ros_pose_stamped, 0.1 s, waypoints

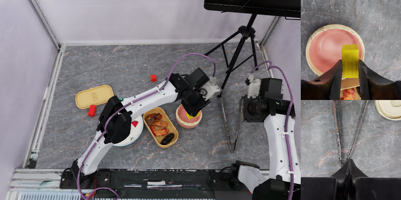R 216 -336 157, 47 0 -88, 0 -100 0, 0. L 269 -147 98, 8 -48 -87, -92 -38 13, 24. Camera -169 7 969, 49 3 -87, 1 -100 -3
right_pose: {position: {x: 0.2155, y: -0.3355, z: 0.1567}, orientation: {x: 0.970, y: 0.000, z: 0.243, w: 0.001}}
right_gripper: {position: 0.0000}
left_pose: {position: {x: 0.2691, y: -0.1471, z: 0.0978}, orientation: {x: 0.813, y: -0.524, z: 0.169, w: 0.187}}
left_gripper: {position: 0.0244}

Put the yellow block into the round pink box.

right_pose: {position: {x: 0.2151, y: -0.3359, z: 0.1570}, orientation: {x: 0.970, y: 0.004, z: 0.242, w: 0.002}}
left_pose: {position: {x: 0.2689, y: -0.1448, z: 0.0710}, orientation: {x: 0.814, y: -0.526, z: 0.165, w: 0.183}}
left_gripper: {position: 0.0000}
